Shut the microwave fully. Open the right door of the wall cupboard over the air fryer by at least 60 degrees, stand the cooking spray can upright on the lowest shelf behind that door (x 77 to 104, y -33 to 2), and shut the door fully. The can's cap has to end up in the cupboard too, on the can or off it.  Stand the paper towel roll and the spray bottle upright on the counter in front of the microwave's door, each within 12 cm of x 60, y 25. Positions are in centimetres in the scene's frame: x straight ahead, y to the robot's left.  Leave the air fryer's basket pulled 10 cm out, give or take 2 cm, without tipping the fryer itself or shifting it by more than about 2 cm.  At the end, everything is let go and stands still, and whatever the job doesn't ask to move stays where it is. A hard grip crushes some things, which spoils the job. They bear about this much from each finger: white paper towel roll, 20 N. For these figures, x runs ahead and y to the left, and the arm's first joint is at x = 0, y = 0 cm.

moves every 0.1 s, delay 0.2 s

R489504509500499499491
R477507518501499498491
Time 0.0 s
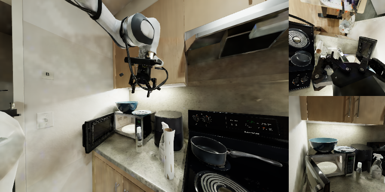C500 R489504358480596520410474536088e424438253

R467511526501498497494
R470509523502500497500
R468508524502500497491
R467508524503500497491
R462508526503500497494
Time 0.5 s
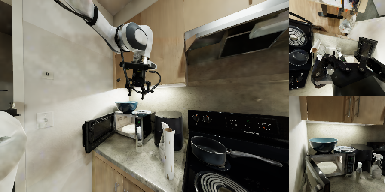C500 R482507364483597519408477533078e424438254

R469506520503501498500
R468506520503501498492
R467506522504501498491
R462508526504500498492
R469506520503500498500
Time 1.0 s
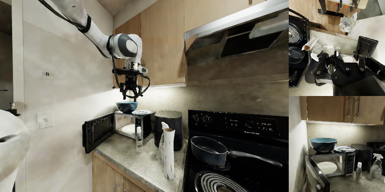C500 R471511373486597519407481531065e423438255

R468507521503500498491
R468508523503501498491
R464510527503501498494
R471509522
R470510523502500498491
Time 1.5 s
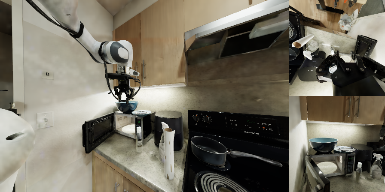C500 R460514382490597522405484528052e422437256

R469510526502500498491
R464511529502500498494
R471509523
R471509524501500498492
R470509526502500498491
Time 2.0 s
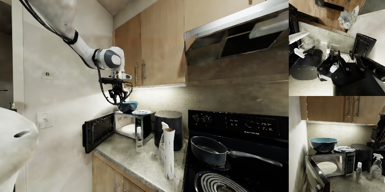C500 R448518390493597524404487526043e422437260

R466509531502500497494
R473507525
R472507527501500497491
R472507529501500497491
R468508533501500496494
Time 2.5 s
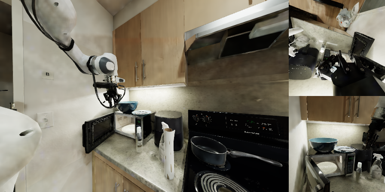C500 R436522398495597525404488524033e422436266

R475506527501500496500
R474507529501500496491
R472507530502500496491
R468508533502500496494
R474506527501500497500
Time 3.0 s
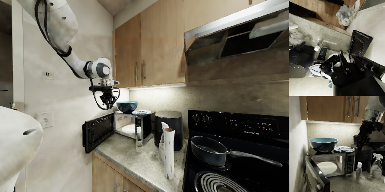C500 R426525406498596526403492522019e421435273

R472507528501499497488
R471507530502499496488
R465509533502499495491
R471507527502499496500
R469508527502499497500
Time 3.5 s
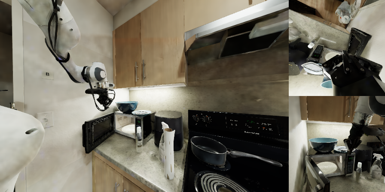C500 R415529415502596528402496520004e421436282

R468508528502500498500
R464509530502500498490
R470507525
R468509524502500499497
R465509524503499499500
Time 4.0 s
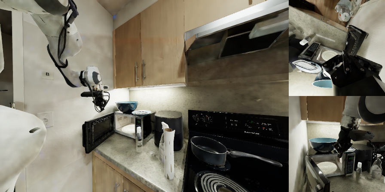C500 R403533422505595530402499517001e421437291

R460510525503499499500
R467508520
R466509520502499500500
R464509520503499500500
R458510521503499500500
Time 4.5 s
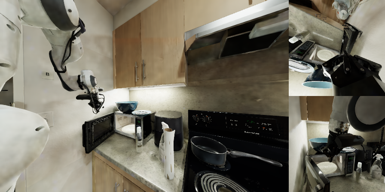C500 R390537428505595532401500515000e420440300

R466508517
R466514517503499500500
R468519517503499500500
R465524518503499500500
R473533515
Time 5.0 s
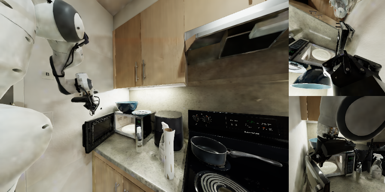C500 R378541432504594534401500512000e419443307

R483540512
R494545510
R499534510
R514524505503503499500
R528515500504504499500
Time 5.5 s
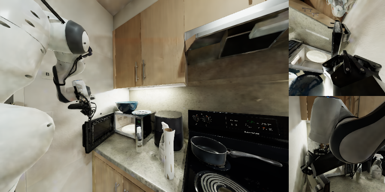C500 R370555435503594535401499511000e417447316

R536510495504504499500
R545506491504504499500
R551501488504505498500
R555498486504506498500
R542498486503505499500
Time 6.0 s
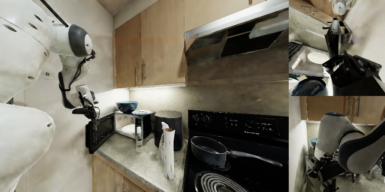C500 R379562436504592538401499513000e419449318

R541498488503505499500
R542499489503505499500
R548500491503505499500
R539500491503504499500
R541501494503504499500
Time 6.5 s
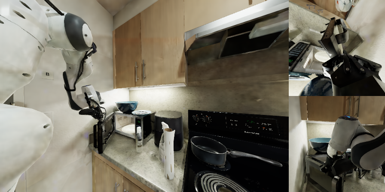C500 R395562435507591541402499519000e422446314

R542502496502504498500
R547502498503505498500
R537502498502504499500
R537500503503504499500
R538500508503504499500
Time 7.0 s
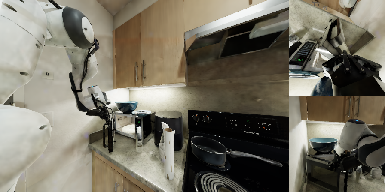C500 R410562436510589544403500523000e425446313

R542500513504504499500
R534500512503504499500
R535501517503504499500
R535501523504504499500
R538502528504504499500
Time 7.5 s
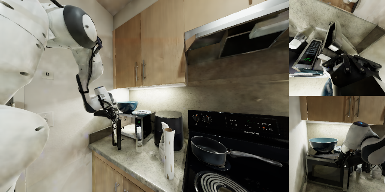C500 R424563438513588545404500529000e427446314

R531502525503503499500
R532503528503503499500
R532503532504502498500
R534502535504502498500
R529502531503501498500
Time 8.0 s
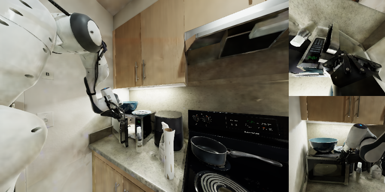C500 R436564444516587547406499534000e430449318

R526502530503501498500
R522502528503501498500
R519502526502500498500
R516501524502500498500
R514501521
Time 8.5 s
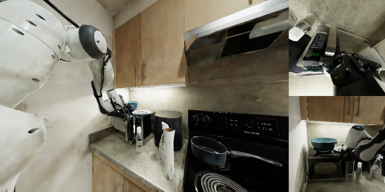C500 R445565453519585549407499538000e433453324

R513500518
R512500516501500498500
R511500514
R510500514
R510500513
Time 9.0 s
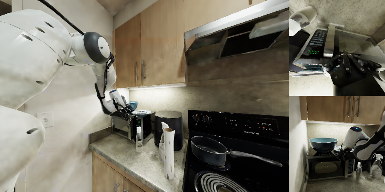C500 R449565458520584550408499538000e434456327

R509500511501500499500
R508500508
R506500506
R504499506
R503498505
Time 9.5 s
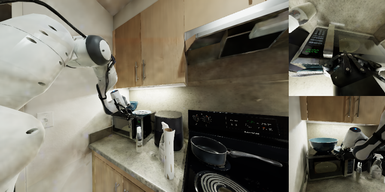C500 R451566460521584551408499539000e434458329

R503498505
R503499505
R503499504
R503499504
R503499504
R503499504
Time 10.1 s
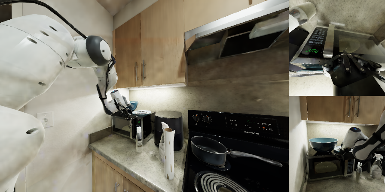C500 R451565460521584551408499539000e434458329

R503499504
R503499504
R503499504
R503499504
R503499504
R498483487
R492468470
R493450456
R494436442501501499500
R495450446499502499514
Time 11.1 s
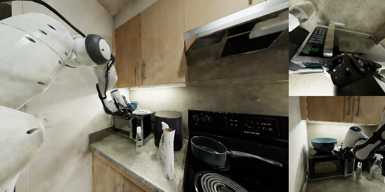C500 R451562460521583552408499538000e434456327

R503449445500504498510
R510448446502507497507
R517441448504508496506
R521434448505510496506
R521431449505510496514
